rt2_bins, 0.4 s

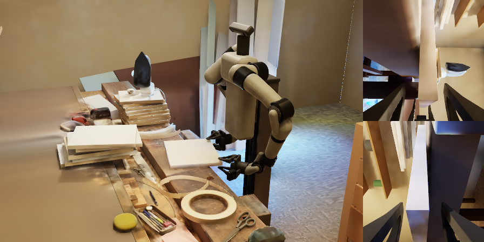R 104 -115 66, 100 9 0, 0 0 -100, 44. L 146 133 67, 68 -74 0, 2 2 100, 45. Camera 905 1704 913, -32 -88 -34, -94 34 0

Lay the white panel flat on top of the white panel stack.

0 130 128 128 128 128 128 255 130 126 128 128 128 127 255
